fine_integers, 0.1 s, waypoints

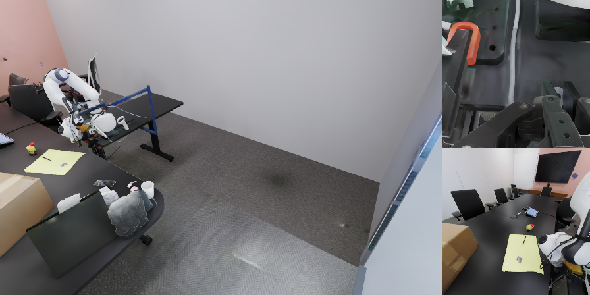R 187 224 16, -72 -4 -69, -9 100 3, 13. Camera 1096 2337 1281, -67 -48 -56, -58 81 0
18724,22417,1600,1248,-23268,68,1306

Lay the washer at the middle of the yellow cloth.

18681,22176,2747,1194,-23302,130,1201
